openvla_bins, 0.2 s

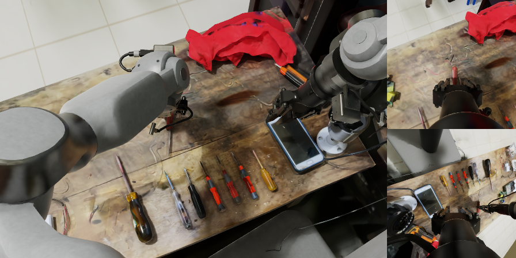R 174 -17 900, -37 37 85, -93 -15 -34, 25. L -59 -32 1020, 1 20 98, 100 0 -1, 32. Camera 941, 0 -40 -92

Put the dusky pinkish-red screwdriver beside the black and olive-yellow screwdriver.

128 128 128 128 128 128 73 129 129 131 128 128 128 82
